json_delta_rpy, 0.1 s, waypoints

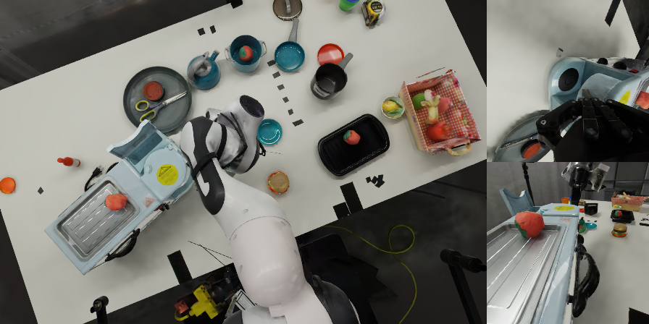R 594 62 169, -10 62 -78, -37 71 61, 1. Camera 462 -56 1141, 8 -3 -100, -39 -92 0

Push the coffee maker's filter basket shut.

{"arm": {"position": {"x": -11.0, "y": 6.8, "z": 1.6}, "rotation": {"roll": 0.7, "pitch": -0.7, "yaw": -0.5}}}
